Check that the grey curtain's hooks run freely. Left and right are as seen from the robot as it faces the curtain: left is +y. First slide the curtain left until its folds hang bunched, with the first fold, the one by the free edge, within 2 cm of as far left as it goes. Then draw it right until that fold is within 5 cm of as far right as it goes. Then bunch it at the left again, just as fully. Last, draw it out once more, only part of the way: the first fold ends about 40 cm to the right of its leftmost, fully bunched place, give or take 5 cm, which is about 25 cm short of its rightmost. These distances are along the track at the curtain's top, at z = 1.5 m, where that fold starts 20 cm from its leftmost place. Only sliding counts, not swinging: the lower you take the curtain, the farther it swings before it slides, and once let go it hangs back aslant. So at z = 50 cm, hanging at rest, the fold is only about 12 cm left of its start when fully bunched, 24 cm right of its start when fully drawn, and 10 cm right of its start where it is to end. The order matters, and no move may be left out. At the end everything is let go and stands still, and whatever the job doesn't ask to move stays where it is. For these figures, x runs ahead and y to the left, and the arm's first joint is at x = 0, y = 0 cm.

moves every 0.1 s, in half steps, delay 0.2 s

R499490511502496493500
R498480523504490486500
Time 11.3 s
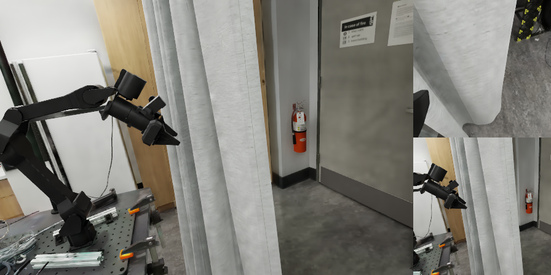C517 R472547402573566516521501402085

R498454549508480469500
R498436568513472457500
R495424583520466449500
R492420586524464448500
R492424583526464451500
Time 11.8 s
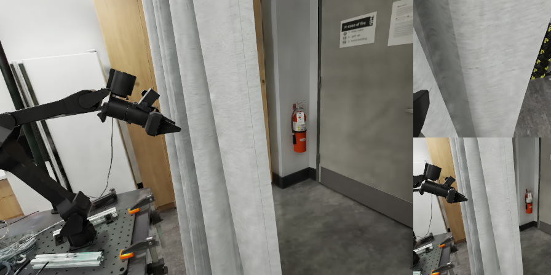C517 R472538413582547532535501406085

R491426579528466455500
R493448556521476469500
R496464538514484480500
R499484517506492492500
R498496507
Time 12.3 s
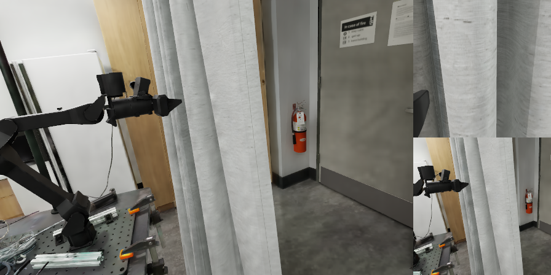C517 R472521431580507559559502419085

hold
hold
hold
R506498513
R512500526
R528500548
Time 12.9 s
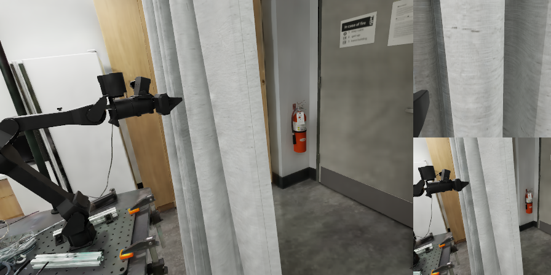C517 R472520433579505561561502421085

R541500560
R551498562
R558500558
R551500541500502500494
R538498526500502500494
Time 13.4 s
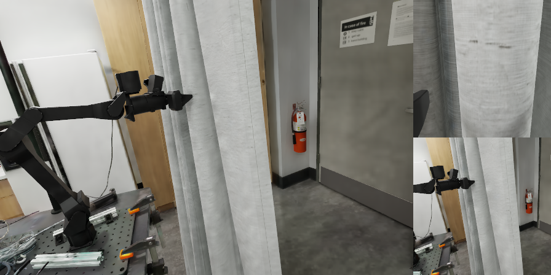C517 R481521446579505561561502421085

R519498513500500500489
R507500505500498500489
R501500502500500500494
R500498503500500500489
R492500518503496497489
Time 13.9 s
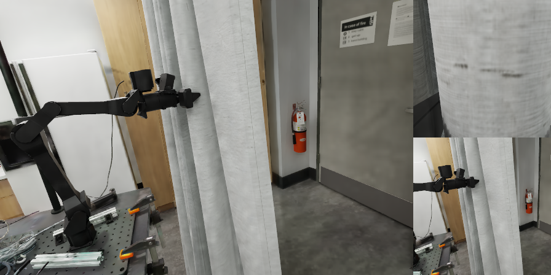C517 R487521450579505561561502421063

R484504530504492499489
R469510566510486499489
R454512597516478500494
R444514622518472500489
R438510627520470499494
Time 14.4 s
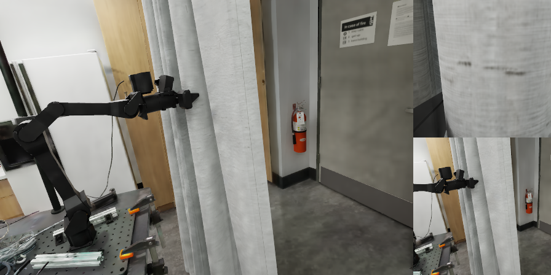C517 R485522458578501563563504422057

R439504629520472499494
R438498627520472499494
R438496627521474497505
R438492624521476497500
R441490625519476497500
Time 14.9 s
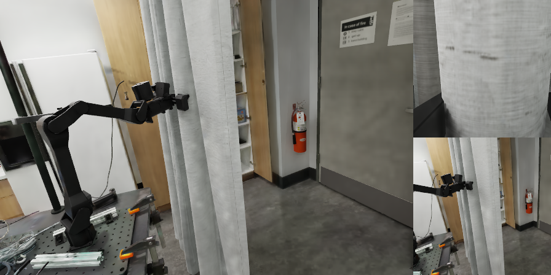C517 R470523490561488578579515441056

R441484625517476496500
R441478625513474494505
R439472623508472491500
R446468615503480492500
R448468605499488493505
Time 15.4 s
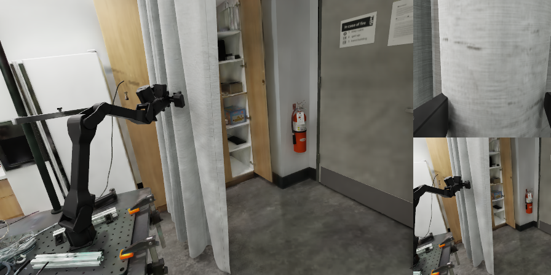C517 R457521522545474586589519459055

R457478585496496495500
R464484565495498497500
R474492543
R482496528
R487502516
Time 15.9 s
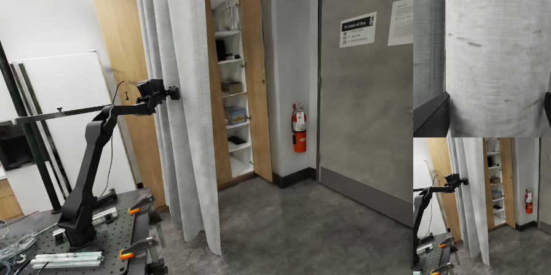C517 R448515543538474589592516465055

R492506509
R492508507
R492506507
R494506505
R497504503
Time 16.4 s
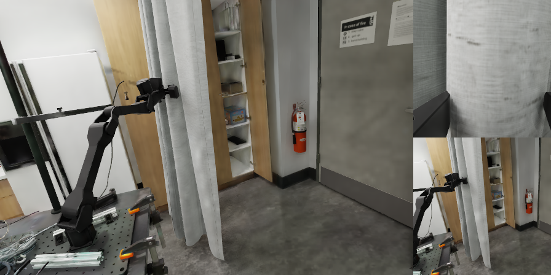C517 R447514545538473589593514465055

R498506501
R500504500
R498504501
R497502503
R497504503
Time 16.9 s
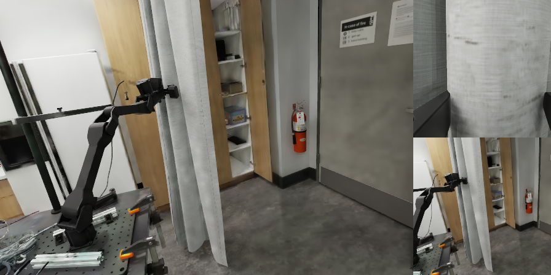C517 R447514545537473589593514465055

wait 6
R507506486497502500504
R513510473494506500500
R530520437486516502514
R546522406481526503500
R554526385477534504500
R562512373477540504488
